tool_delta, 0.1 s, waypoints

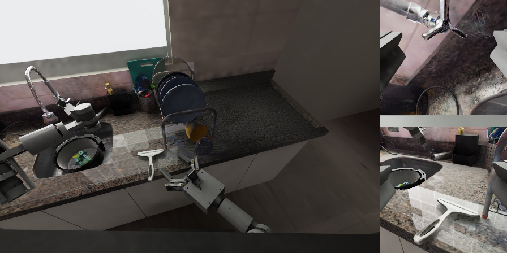R -65 537 295, -72 15 68, 68 0 73, 72. L -645 598 668, -73 25 64, 46 87 18, 69. Base. Camera 758, 1 75 66, 100 -1 0

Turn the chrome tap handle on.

R501500500500500500502 L501502505499501500496
